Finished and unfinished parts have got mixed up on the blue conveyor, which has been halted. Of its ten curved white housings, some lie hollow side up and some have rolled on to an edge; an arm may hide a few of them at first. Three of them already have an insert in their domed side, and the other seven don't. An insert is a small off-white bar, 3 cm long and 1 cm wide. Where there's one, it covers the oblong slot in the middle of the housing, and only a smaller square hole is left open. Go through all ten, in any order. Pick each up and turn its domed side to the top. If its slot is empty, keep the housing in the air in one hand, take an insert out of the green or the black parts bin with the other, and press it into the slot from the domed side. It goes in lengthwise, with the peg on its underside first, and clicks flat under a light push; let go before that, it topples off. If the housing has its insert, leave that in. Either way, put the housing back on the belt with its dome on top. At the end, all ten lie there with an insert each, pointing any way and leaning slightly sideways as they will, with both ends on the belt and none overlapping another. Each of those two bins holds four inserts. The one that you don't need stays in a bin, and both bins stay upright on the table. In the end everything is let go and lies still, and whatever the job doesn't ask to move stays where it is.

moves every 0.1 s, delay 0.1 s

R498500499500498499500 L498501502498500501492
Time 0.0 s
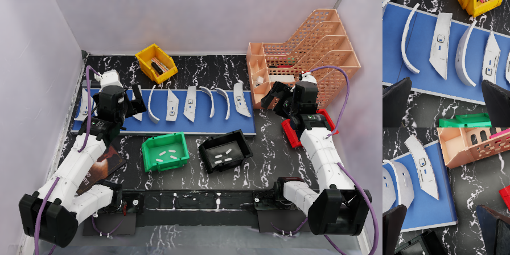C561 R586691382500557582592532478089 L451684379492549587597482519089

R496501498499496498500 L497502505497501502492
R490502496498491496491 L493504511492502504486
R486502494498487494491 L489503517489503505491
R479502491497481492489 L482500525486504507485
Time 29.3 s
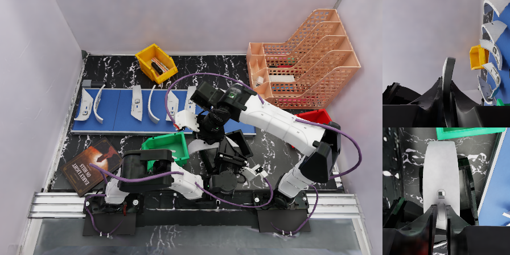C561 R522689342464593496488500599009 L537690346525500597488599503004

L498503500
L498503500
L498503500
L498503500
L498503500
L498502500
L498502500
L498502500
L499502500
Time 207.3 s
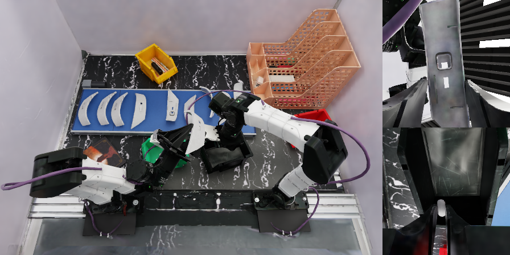C561 R545710345481597487477509597009 L512652335553461576433426509047

R513492492495513504492
R516487487493518506492
R518486482490522507492
R515485479488524507492
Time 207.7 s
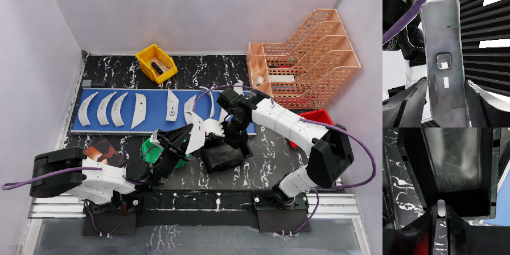C561 R548706346474596488488509599009 L512652335553461576433426509047

R511485478486525507492
R503483478486525507492
R498481479485526507492
R492476482485527507492
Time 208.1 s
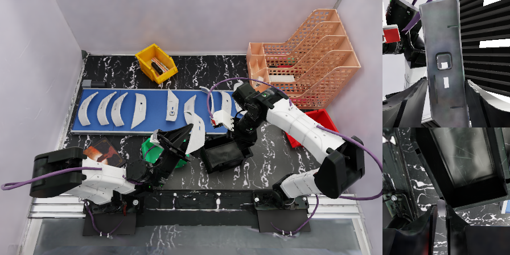C561 R551701342464592488510517598009 L512652335553461576433426509047

R487471486486527508492
R481464490487528509492
R478461491487528509492
R476459492486528509492
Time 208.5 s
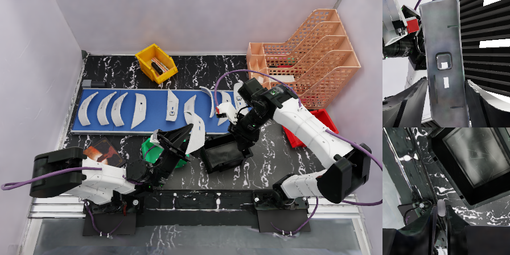C561 R549692339454588488531528591009 L512652335553461576433426509047

R475459492485528509492
R475460492485528509492
R475460492485528510492
R476460491485527510492
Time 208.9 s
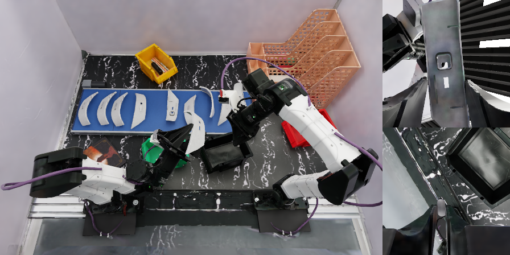C561 R543681338445583493551540577009 L512652335553461576433426509047

R477459491486526511492
R478460492486526511492
R480460493486526511492
R480461495487526512492
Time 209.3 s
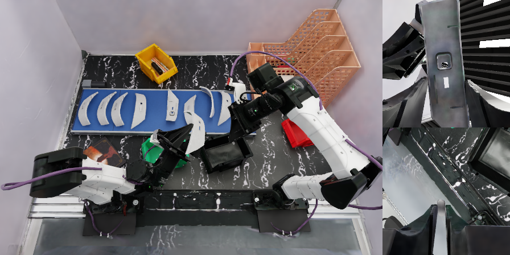C561 R538670335437578499564552557009 L512652335553461576433426509047

R480461497488526512492
R480461498488526513492
R480460500489526513492
R480460503490526513492
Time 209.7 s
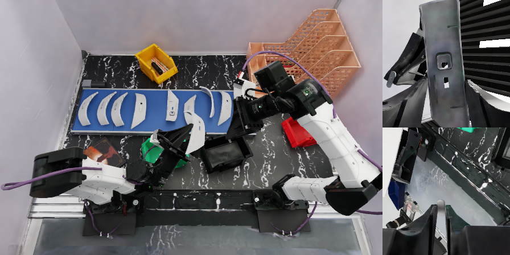C561 R534660333431572506569564534009 L512652335553461576433426509047

R479460505490527512492
R478462508490526512492
R478464509491526512492
R476474511493522511492
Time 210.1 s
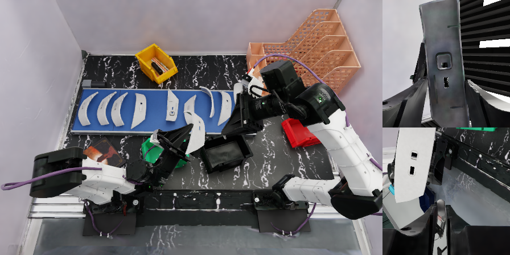C561 R530650330426566514568573511009 L512652335553461576433426509047

R474481511495519510492
R478487512498514508492
R480494513500511506492
R483500514501508504492
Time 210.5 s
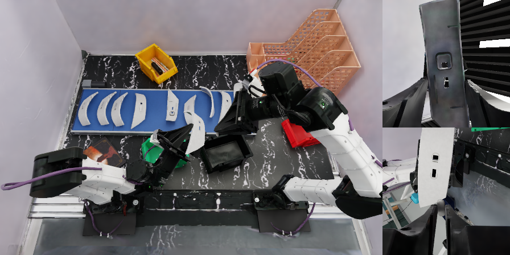C561 R525645330425563519564577498009 L512652335553461576433426509047

R483504512501506503492
R484504511502505503492
R484504510503504503492
R485504510503504503492
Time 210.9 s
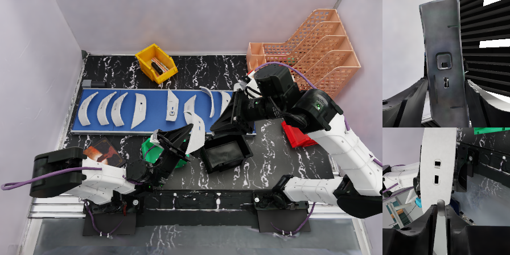C561 R522646331425562521563578494009 L512652335553461576433426509047

R485503509503503503492
R487501509503503503492
R489500509503503503492
R490499509503503503492
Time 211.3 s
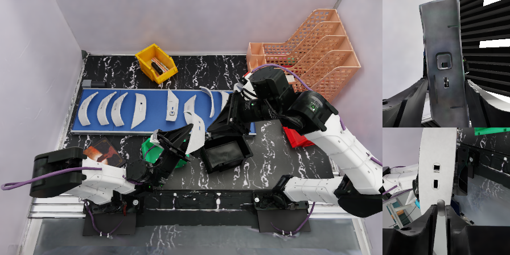C561 R520648331424562521562578493009 L512652335553461576433426509047

R491500508503503502492
R491499508503503502492
R492499508503503502492
R493499507503502502492
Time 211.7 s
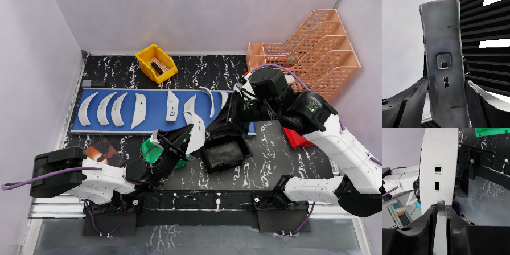C561 R519648331424562522562578493009 L512652335553461576433426509047

R495499506502502501492
R496499504
R498500502
hold
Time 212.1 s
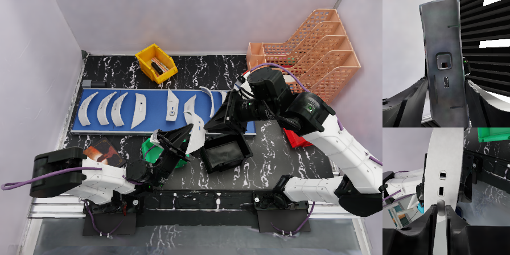C561 R518647333424560525560579494009 L512652335553461576433426509047

hold
hold
hold
hold
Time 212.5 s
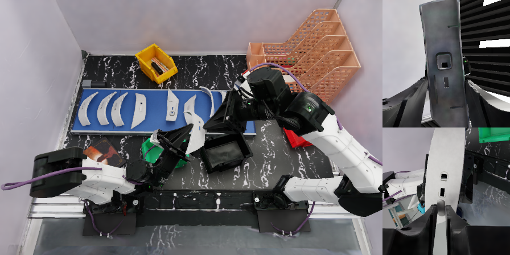C561 R518647333424560525560580494009 L512652335553461576433426509047

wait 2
R499501501495499500492
R498501503490499499492
R497502504486499499492
R498498503484498499492
R501494497488498501492
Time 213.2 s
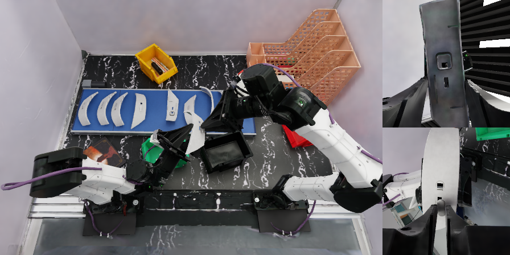C561 R516650335425564520562577488009 L512652335553461576433426509047

R502491494493498502492
R503492492496498502492
R503492493497498502492
R503492495498499502492
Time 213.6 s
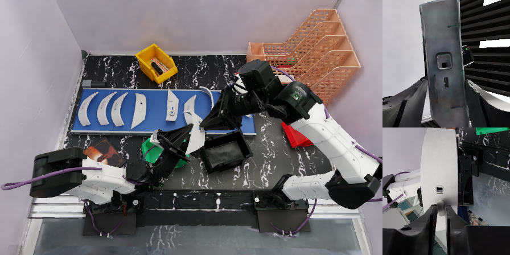C561 R516650335426565516563576483009 L512652335553461576433426509047

R503492495498499502492
R503493496
R502495497
R502497498
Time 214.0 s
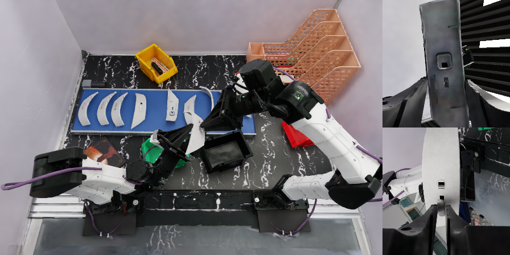C561 R516649334425564514562576482009 L512652335553461576433426509047

R501498499
R501498499
R501498500
hold
hold
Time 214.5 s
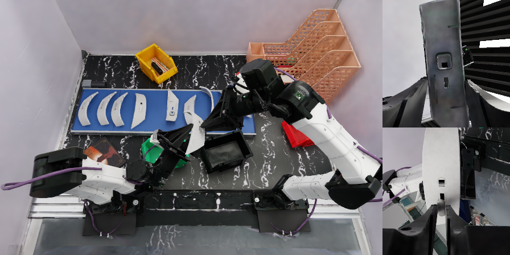C561 R516648334424564513562577482009 L512652335553461576433426509047

R498501502
R496504503
R494506504500500499492
R493507504
R493507505
R494507506
R494507506
R494507506
R494507506
R494507506
R495507505
R496506504
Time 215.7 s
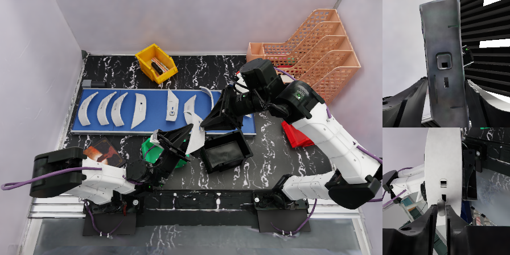C561 R516648335424564513561577482009 L512652335553461576433426509047

R498506502
R499505500
R500504499
R500502499
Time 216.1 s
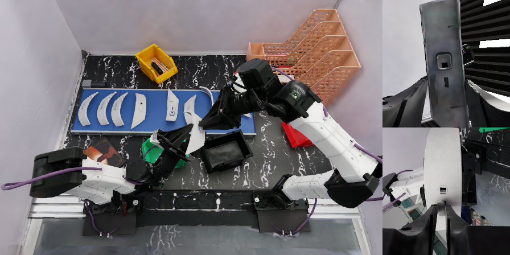C561 R515649336425564514562577482009 L512652335553461576433426509047

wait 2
R501501498
R502501497
R502501497
R502500497
R502499497
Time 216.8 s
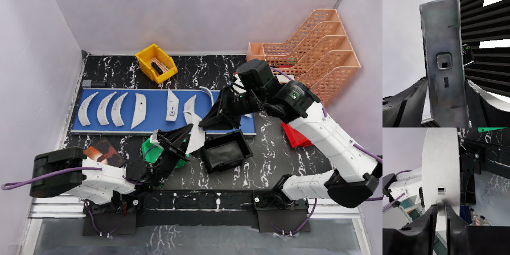C561 R515650335425565514562576482009 L512652335553461576433426509047

R502499497
R502499497
R501499497
R501499498
R501499498
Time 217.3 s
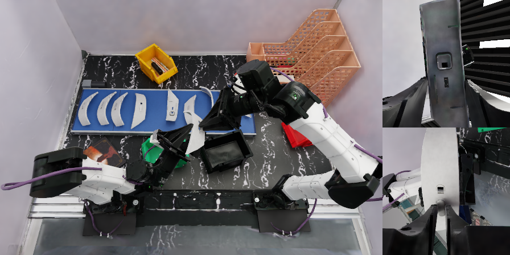C561 R515650335425565514562576482009 L512652335553461576433426509047

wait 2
R500501500499499499492
R499503501
R499505501499499498492
R498506502
R498508502498499497492
R497510501497499497492
R496512501497499496492 L501498499
R496513501496499496492 L502496499501501499490
R495516501495498495492 L504494498
R493520500494498494492 L505491498502501498490
R492526499493497493492 L508486496503503498490
R490531497491496491492 L510481496505503497490
R491533496490496491492 L512475494506504496490
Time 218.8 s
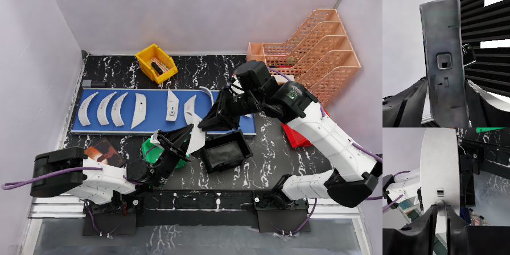C561 R514651335426566513563575481009 L512653335553462576434426509047

R489538494489496489492 L515470491507506495490
R491534493489496491492 L515470491507506495490
R490533493489495491492 L514469491507506495490
R490533492489495491492 L514468491507506495490
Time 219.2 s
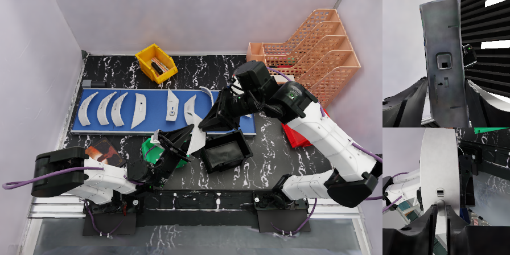C561 R515652336427566514564575481009 L513653335553462576434425509047

R490532492489495492492 L513468490507506495490
R490532492489495492492 L513468490507506495490
R489532492489495492492 L513468490507506495490
R493518493493496495492 L509476493505504496490
R497508494496497498492 L505482495504503496490
R498504495496497499492 L504484495503503497490
R499499496498498500492 L501488497502502497490
R501494496499499502492 L499492498501501498490
R502489496500499503492 L497495499
R504486497501499504492 L496498499500500498490
R505484498502500504492 L494501501
R505484498503500504492 L494502501499498499490
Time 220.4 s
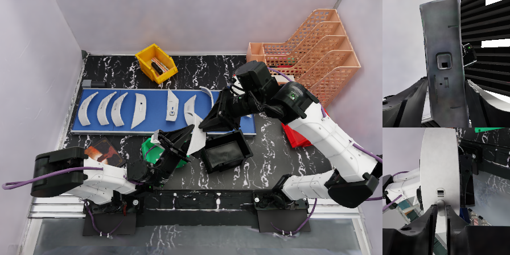C561 R515652335426566514564575482009 L513653335554462575434425509047

R505484499503501504492 L494503502
R505485500503501503492 L494503503
R503489500502501502492 L495502503
R502492501501500502492 L496501503499498499490
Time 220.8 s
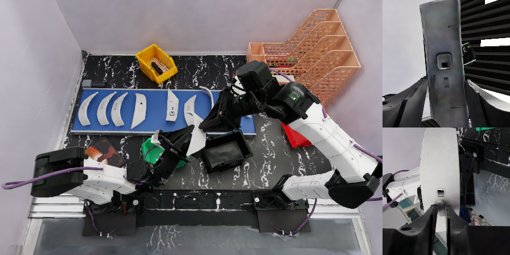C561 R515651334425565513563575482009 L513652334554461575434426509047

R501495501501500501492 L497499502
R500497501500500500492 L498497502500498499490
R500497501 L498497502
R500497501 L498497503
R500497501 L498497502
R500497501 L498498502
R500497501 L498498502
R500497501 L498498502
R500497501 L498498502
R500497501 L498498502
R501497501 L498498502
R501498501 L498498502
R501498501 L499499502
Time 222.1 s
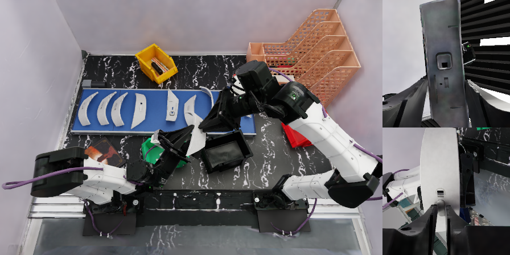C561 R515650334425565513563576482009 L513652334554461575433426509047

L499500502
L499500502
hold
hold
